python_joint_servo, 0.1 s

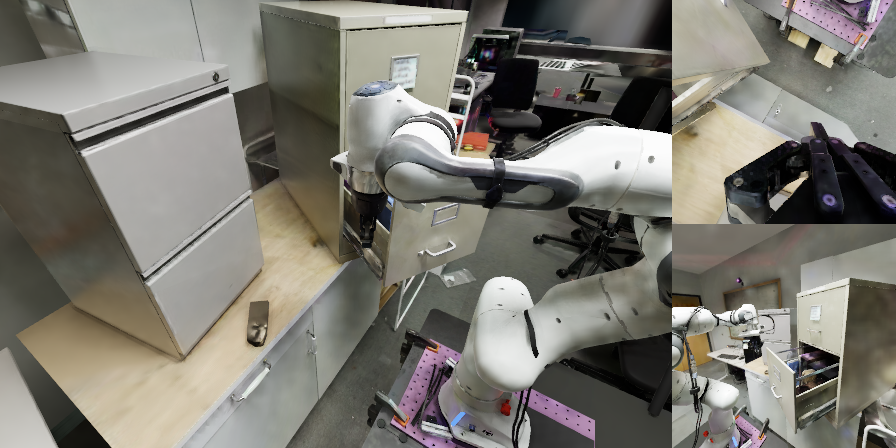R joints 9 -44 0 -134 -6 91 -17, 318 18 363, 3 -10 -99, -43 90 -10, 0. Camera 72 529 839, 43 -67 -60, -84 -54 0
arm.servo_j([0.161, -0.766, -0.008, -2.342, -0.108, 1.594, -0.289])
arm.gripper.move(0.000)

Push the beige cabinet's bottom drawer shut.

arm.servo_j([0.126, -0.944, -0.082, -2.360, -0.172, 1.463, -0.406])
